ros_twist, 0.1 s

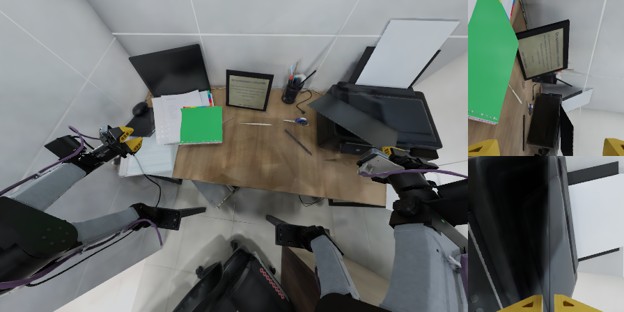R 299 -478 229, 94 -6 -34, 32 -19 93, 2. L 306 390 190, 80 -58 -17, 16 -7 98, 50. Camera 102 -59 628, 33 9 -94, 11 -99 -6

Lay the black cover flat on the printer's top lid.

right_twist: {linear: {x: 0.024, y: -0.142, z: -0.033}, angular: {x: 0.04, y: -0.08, z: 0.14}}
right_gripper: {position: 0.000}
left_twist: {linear: {x: 0.000, y: 0.000, z: 0.000}, angular: {x: 0.00, y: 0.00, z: 0.00}}
left_gripper: {position: 0.049}
